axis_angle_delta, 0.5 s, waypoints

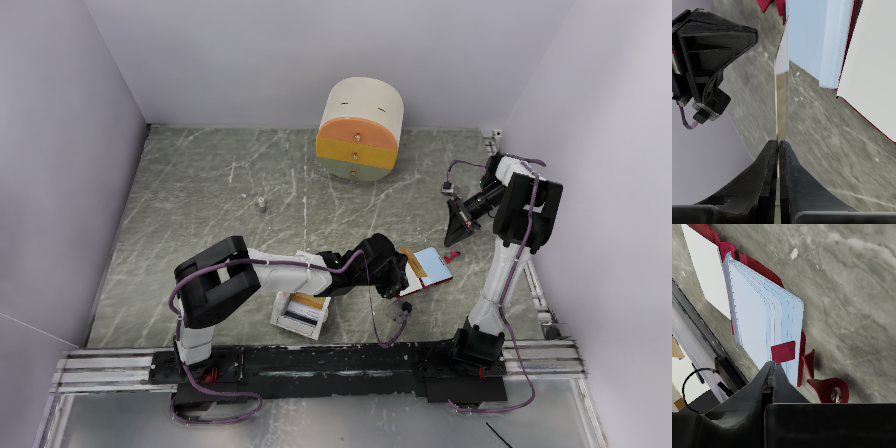R 303 -317 44, -26 72 -65, 22 -61 -76, 0. L 217 -176 107, 21 -81 -54, -20 51 -84, 1. Camera -175 35 938, 51 -5 -86, -3 -100 4

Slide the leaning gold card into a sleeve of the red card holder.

right position: 0.0 0.0 0.0; rotation: 0.66 -0.72 -0.21 0.1
left position: 0.6 -1.2 -2.4; rotation: -0.92 -0.35 -0.19 6.7; gripper: 0.0
